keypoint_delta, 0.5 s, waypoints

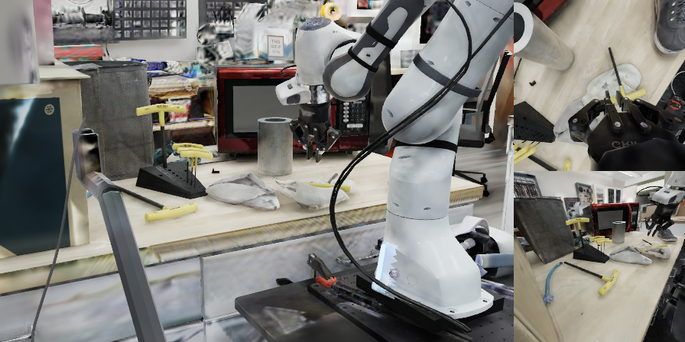R 142 313 1373, 5 92 38, 83 17 -53, 22. Camera 415, 0 25 97, 100 0 0

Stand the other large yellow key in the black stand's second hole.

R528517497506505494525490513
